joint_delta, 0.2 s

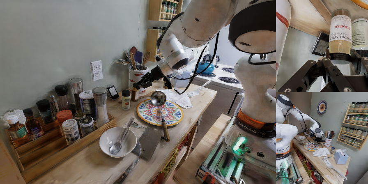R joints 94 51 -86 -147 129 113 -124, 544 123 121, 59 49 -64, -69 72 -9, 42. Camera 28 646 459, 62 -63 -46, -69 -72 5

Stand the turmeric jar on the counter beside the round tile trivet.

R503509509505495516506460
